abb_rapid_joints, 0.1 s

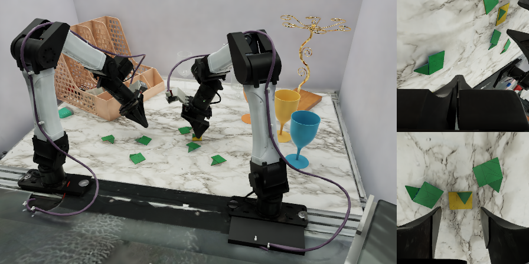R joints 34 112 78 -42 -22 -66, 316 -54 42, -4 44 -90, 98 19 5, 58. L joints -15 97 55 -29 36 -29, 274 118 69, 10 -63 -77, 9 -76 64, 0. Camera -641 -243 687, 81 16 -56, 19 -98 0
T_ROB_R: MoveAbsJ [33.8,112.4,77.9,-41.6,-21.7,-65.9], vmax, fine, tool0;
T_ROB_R: g_MoveTo 57.6;
T_ROB_L: MoveAbsJ [-15.2,97.0,55.4,-28.6,35.9,-28.8], vmax, fine, tool0;
T_ROB_L: g_MoveTo 0.0;

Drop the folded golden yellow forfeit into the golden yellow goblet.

T_ROB_R: MoveAbsJ [33.8,115.7,78.7,-41.3,-21.5,-67.0], vmax, fine, tool0;
T_ROB_R: g_MoveTo 55.9;
T_ROB_L: MoveAbsJ [-15.2,97.0,55.4,-28.5,35.8,-28.8], vmax, fine, tool0;
